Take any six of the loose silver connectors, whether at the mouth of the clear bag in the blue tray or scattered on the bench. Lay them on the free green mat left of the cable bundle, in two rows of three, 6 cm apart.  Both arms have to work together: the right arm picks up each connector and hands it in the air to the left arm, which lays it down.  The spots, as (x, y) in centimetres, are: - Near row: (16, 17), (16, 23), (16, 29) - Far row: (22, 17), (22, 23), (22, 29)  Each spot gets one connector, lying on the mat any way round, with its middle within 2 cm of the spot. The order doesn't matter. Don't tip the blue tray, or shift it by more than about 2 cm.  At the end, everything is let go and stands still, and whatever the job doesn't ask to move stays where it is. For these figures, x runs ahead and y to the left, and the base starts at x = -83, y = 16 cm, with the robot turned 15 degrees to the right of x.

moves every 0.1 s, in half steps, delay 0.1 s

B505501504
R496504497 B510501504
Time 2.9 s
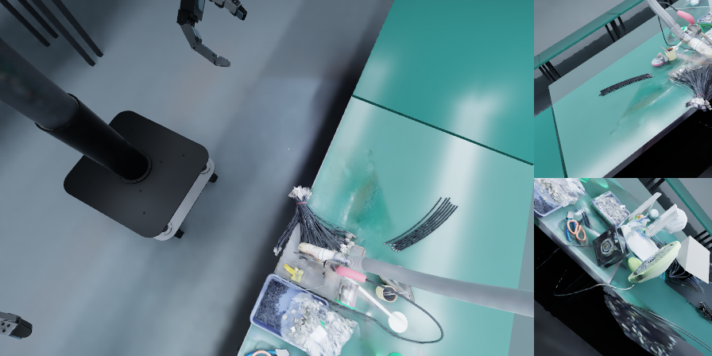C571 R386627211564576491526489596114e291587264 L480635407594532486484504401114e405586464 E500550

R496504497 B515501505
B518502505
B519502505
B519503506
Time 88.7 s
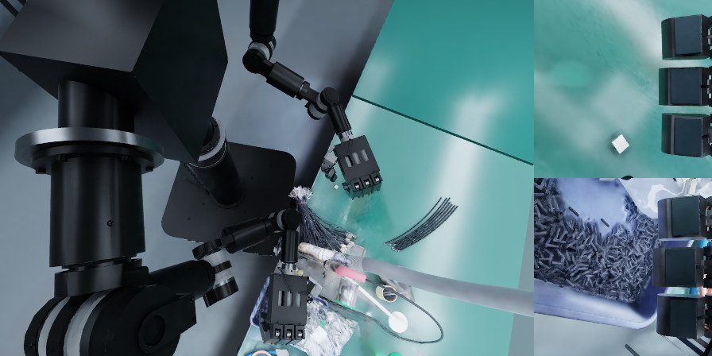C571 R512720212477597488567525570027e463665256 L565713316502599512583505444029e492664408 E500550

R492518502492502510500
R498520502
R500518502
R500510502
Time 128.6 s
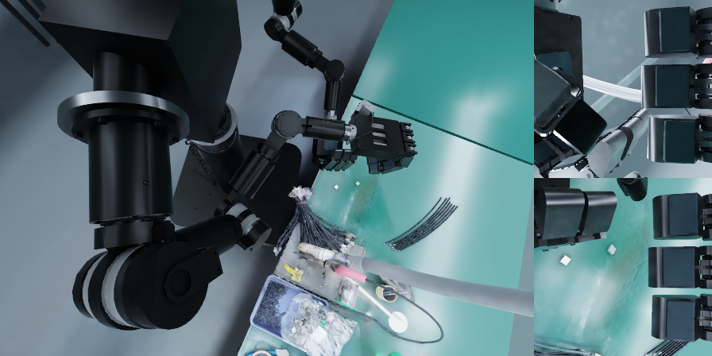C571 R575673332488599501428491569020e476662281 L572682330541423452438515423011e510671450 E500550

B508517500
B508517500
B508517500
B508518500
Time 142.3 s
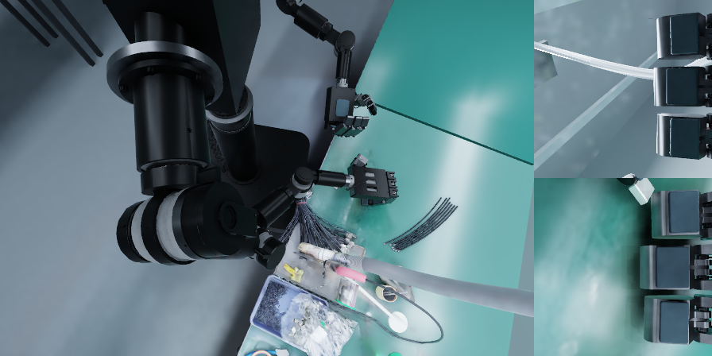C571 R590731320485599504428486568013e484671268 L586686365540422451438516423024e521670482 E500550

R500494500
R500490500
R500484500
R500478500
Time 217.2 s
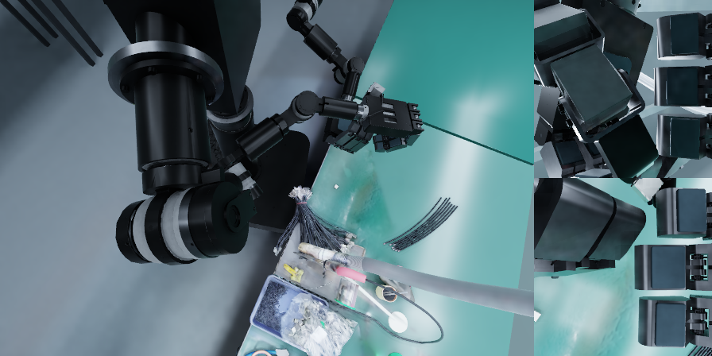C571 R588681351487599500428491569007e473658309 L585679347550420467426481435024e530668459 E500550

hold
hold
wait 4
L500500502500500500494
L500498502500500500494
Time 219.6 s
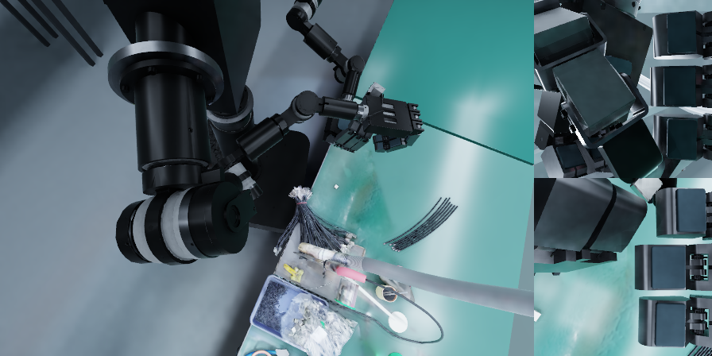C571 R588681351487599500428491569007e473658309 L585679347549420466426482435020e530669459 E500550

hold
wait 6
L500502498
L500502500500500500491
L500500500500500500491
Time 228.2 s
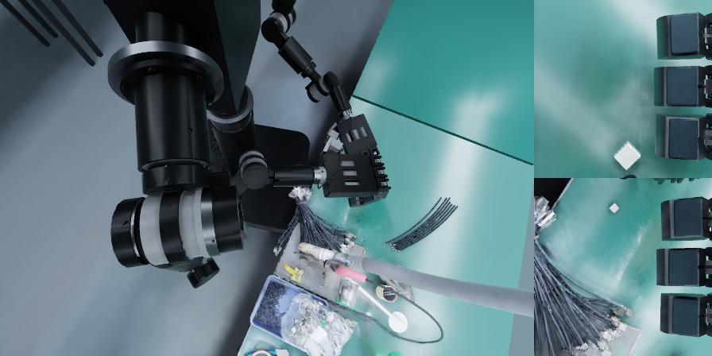C571 R554676308488599500420491559031e445669262 L572725344501599511583506445023e507667444 E500550

L497438517502502498508
L499452515
L501468512
L499484506
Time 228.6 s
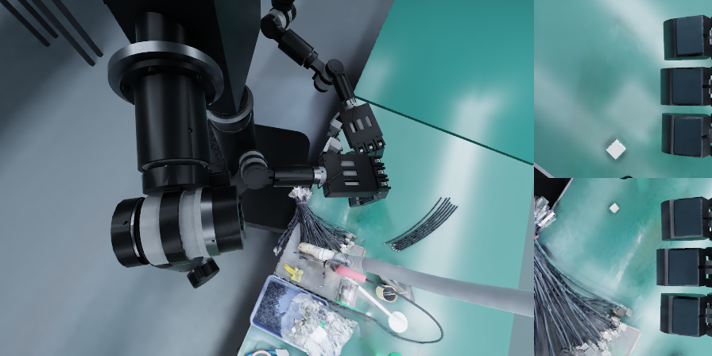C571 R554676308488599500420491559031e445669262 L572714346502599512583505444031e506668450 E500550

hold
hold
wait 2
R481508496500508500500 L509496512
R463518489500516502500 L519492524
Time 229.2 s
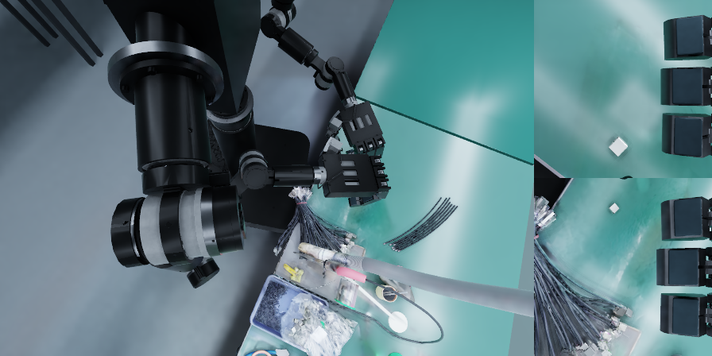C571 R553676307489599500421491561031e443668262 L572713348502599512582506444031e507669453 E500550

R454524487498518502500 L537486548
R454524485498518500500 L551480567
R473514489498510500500 L556478574
R493504495 L556476574
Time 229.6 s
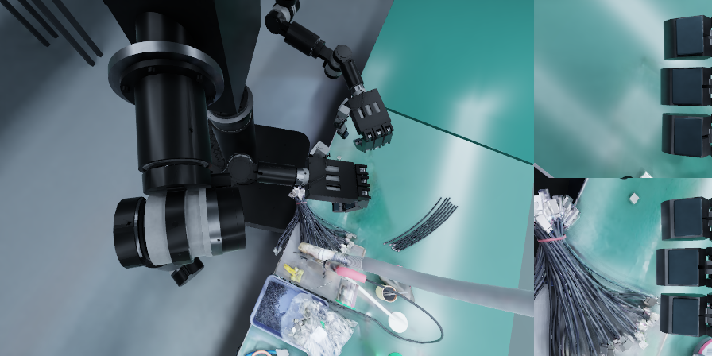C571 R545681305487599502428490569031e435666263 L580710359501599513583506444031e511671459 E500550

L542482554
L531488539
L514494519e505500503
L505500505e496500493
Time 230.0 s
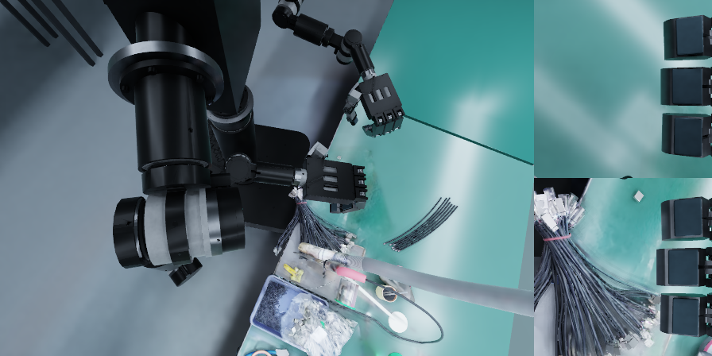C571 R544681305487599501429489569031e434665263 L588706369502599513583506444031e517671466 E500550

hold
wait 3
B498496500
B496491500
B494487500
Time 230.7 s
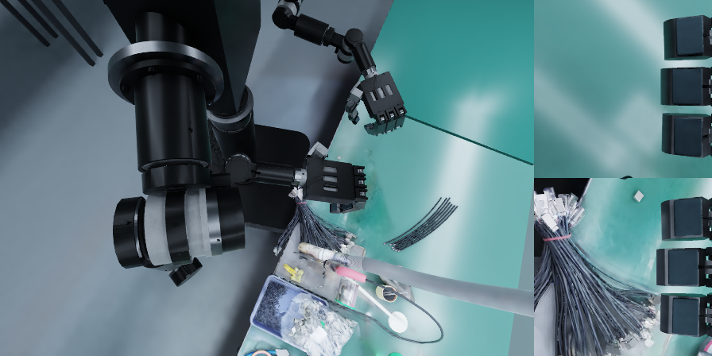C571 R544681305487599501429489569031e433665262 L589706369502599512583505444031e517671464 E500550

B493484499
B492483500
B492483500
B492483500
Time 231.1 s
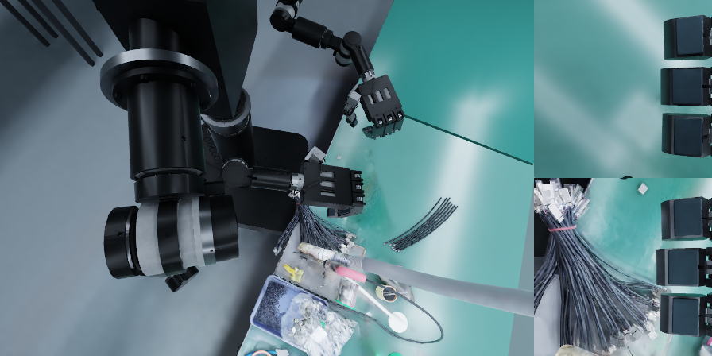C571 R542681302487599501429489569031e431665259 L587706366502599512583505444031e515671461 E500550

B493483499
B493483499
B493483500
B492483500
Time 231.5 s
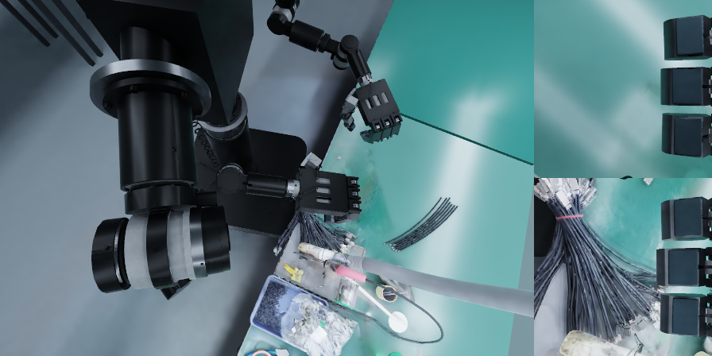C571 R539681298487599501429489569031e429665255 L584706362502599512583505444031e512671457 E500550

B492482500
B492482500
B492482499
B493483499
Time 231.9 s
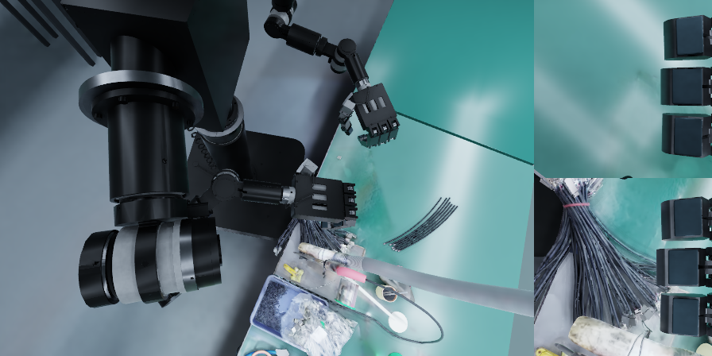C571 R536681293487599501429489569031e426665251 L581706358502599512583505444031e509671453 E500550

B493483500
B493483500
B492483500
B492483500
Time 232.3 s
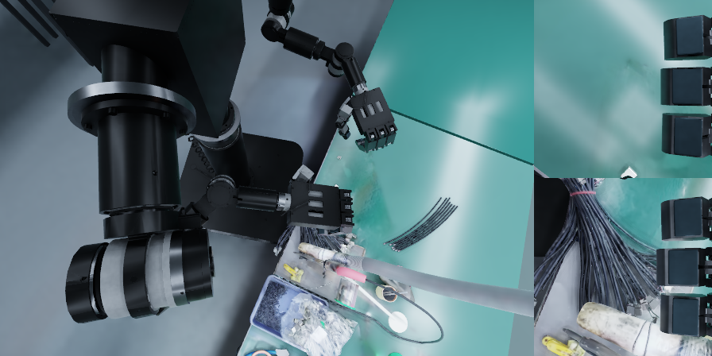C571 R534681289487599501429489569031e423665247 L579706353502599512583505444031e507671449 E500550

B492483500
B492483499
B493483499
B493483500
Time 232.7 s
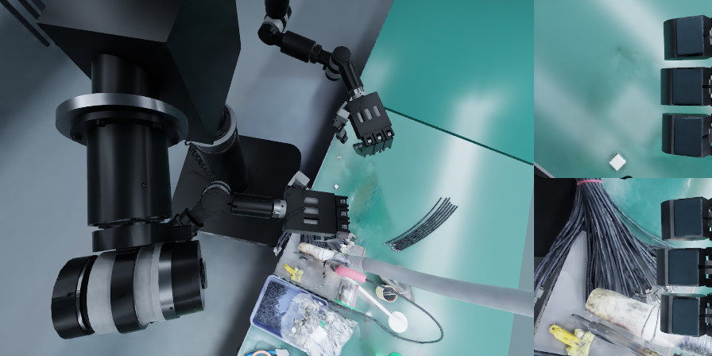C571 R531681285487599501429489569031e420665243 L576706349502599512583505444031e504671445 E500550

B493483500
B492483500
B492483499
B492483499
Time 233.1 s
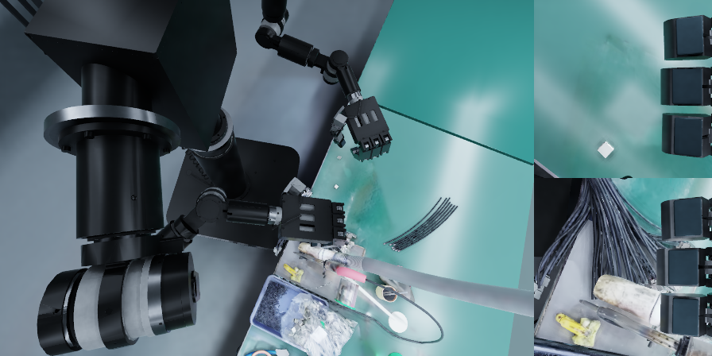C571 R528681281487599501429489569031e418665239 L573706345502599512583505444031e501671441 E500550

B492482500
B493482500
B493482500
B494487500
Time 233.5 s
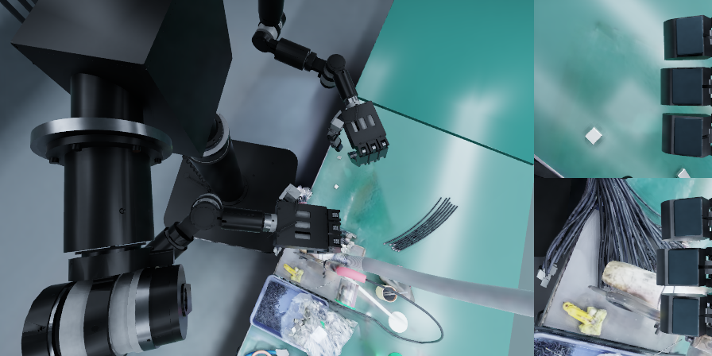C571 R525681277487599501429489569031e415665235 L570706341502599512583505444031e498671437 E500550

B496492499
hold
hold
hold
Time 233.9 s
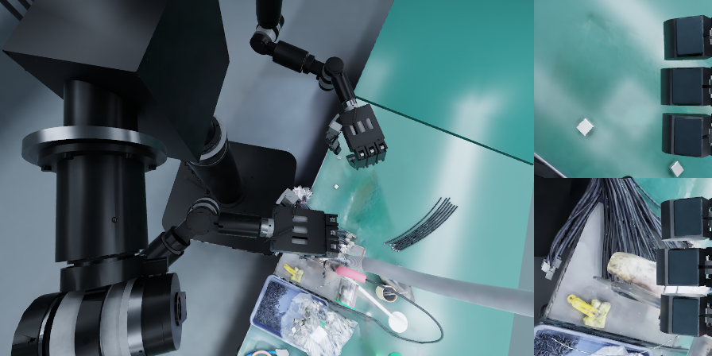C571 R524681275487599502429489569031e413665233 L569706339502599512583505444031e497671435 E500550

hold
R481504488500512500500
R460510476500524498500
R445524444498542498500
R438532417498556500500
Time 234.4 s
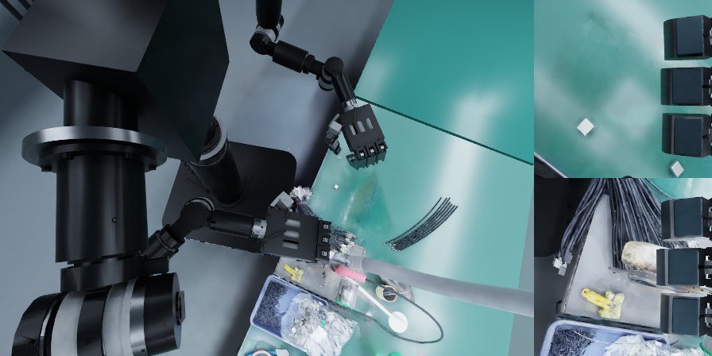C571 R517683269489599505443489581031e409663234 L569706339502599512583505444031e497671435 E500550

R448536399496560501500
R465540391498562500500
R470540390498562500500
R471540392498560500500
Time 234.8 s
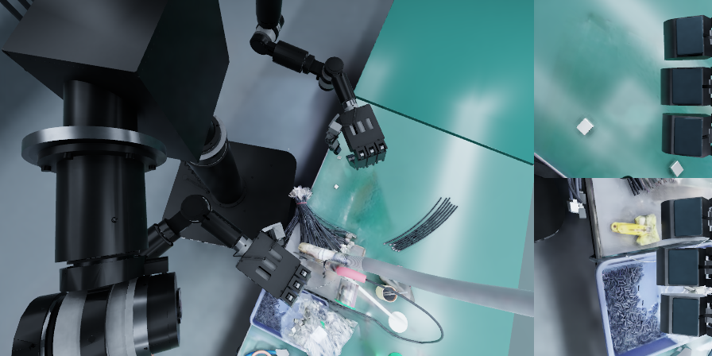C571 R508691249490599508480490598031e406661239 L569706339502599512583505444031e497671434 E500550

R497540407498556502518
R520540420497552503518
R540540430495548503525
R549542432493546504521
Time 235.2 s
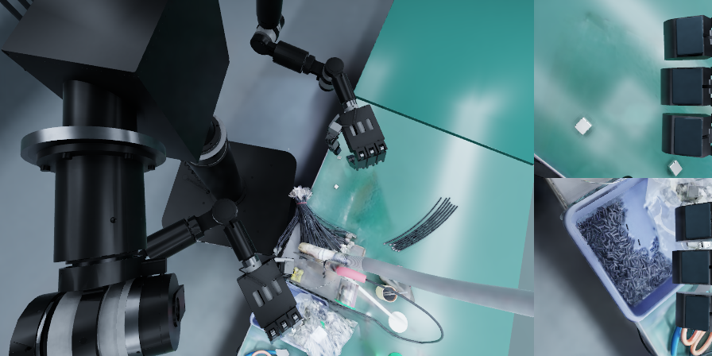C571 R509702227492599508527494596065e420665249 L569706338502599512582505444031e497671434 E500550

R551540436493544504527
R553540435495544503521
R542530450497534503516
R529520465497526503510
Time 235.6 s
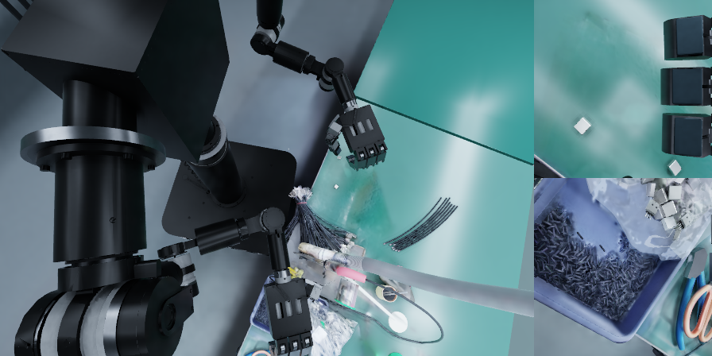C571 R519710215491599507552499585096e441669255 L569706338502599512582505444031e497671434 E500550

R517510482498512500500
R505500497
hold
hold
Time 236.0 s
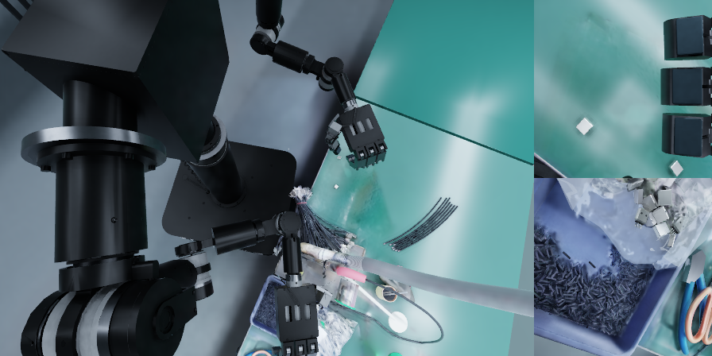C571 R522712212491599507559500581101e449669255 L569706339502599512583505444031e497671434 E500550

hold
R502500491492492502500
R505502485484482503500
R507502476475468505505
R509500467469458509505
R509502463465454509500
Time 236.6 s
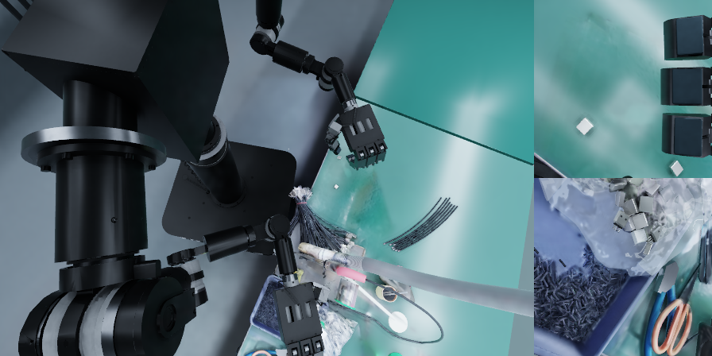C571 R524712208489599491543513589105e444670249 L569706339502599512583505444031e497671434 E500550

R511502465465454508500
R511500463465456508507
R509502463465456509507
R507510474475468507500
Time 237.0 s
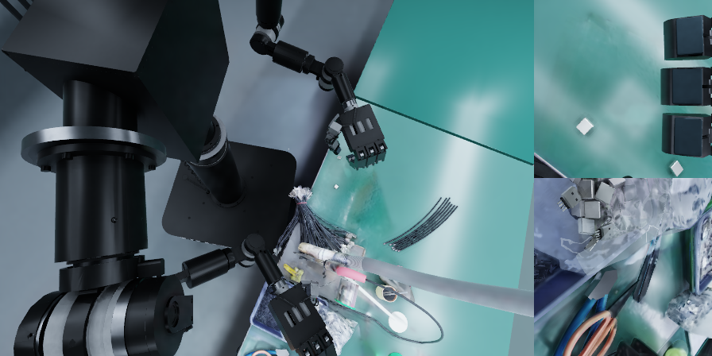C571 R526712201492592462510539592111e434671233 L569706339502599512583505444031e497671434 E500550

R504518483484482503500
R501520494494492501500
R500516498
R500508500
